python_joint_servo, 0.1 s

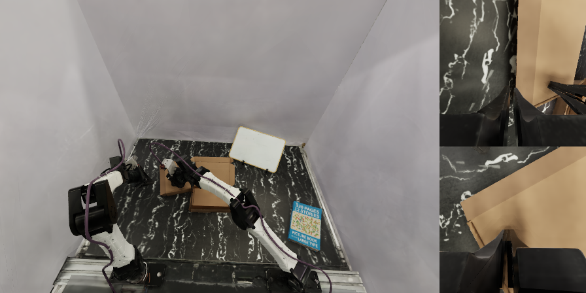R joints 50 157 143 -25 -21 -16, 393 248 52, 19 78 -60, 97 -24 0, 3. L joints 23 104 61 -17 33 -14, 392 360 65, 60 -34 -72, 25 -78 57, 3. Camera -104 6 887, 68 0 -73, 3 -100 3
right.servo_j([0.875, 2.746, 2.496, -0.441, -0.359, -0.273])
right.gripper.move(0.003)
left.servo_j([0.395, 1.811, 1.067, -0.299, 0.577, -0.238])
left.gripper.move(0.003)

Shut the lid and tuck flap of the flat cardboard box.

right.servo_j([0.875, 2.754, 2.500, -0.459, -0.359, -0.273])
right.gripper.move(0.001)
left.servo_j([0.396, 1.818, 1.066, -0.299, 0.578, -0.238])
